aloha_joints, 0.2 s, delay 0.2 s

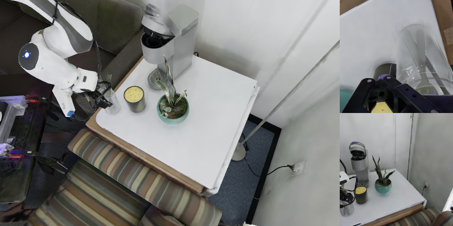R joints 27 25 -9 -138 106 172 -116, 470 81 95, 29 16 -94, -49 87 0, 75. Camera 712 -356 778, 4 45 -89, 100 -8 0
[0.463, 0.443, -0.151, -2.401, 1.854, 2.999, -2.031, 0.85]

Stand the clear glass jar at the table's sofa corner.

[0.458, 0.392, -0.144, -2.432, 1.791, 3.007, -1.970, 0.40]
